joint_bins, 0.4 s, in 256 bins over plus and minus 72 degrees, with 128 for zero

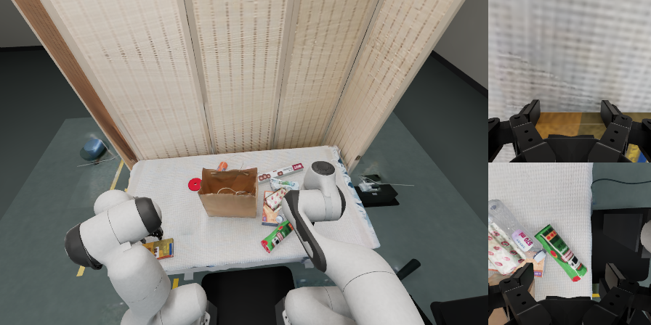R joints 0 -41 1 -154 -1 112 45, 323 -252 310, -3 -2 -100, -100 0 3, 85. L joints 19 19 13 -144 -2 153 -22, 344 488 17, -17 -4 -98, 18 -98 0, 72. Camera -55 0 1165, 62 -1 -79, -3 -100 -1

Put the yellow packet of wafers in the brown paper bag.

128 128 128 128 128 128 128 255 130 123 133 119 118 130 112 216
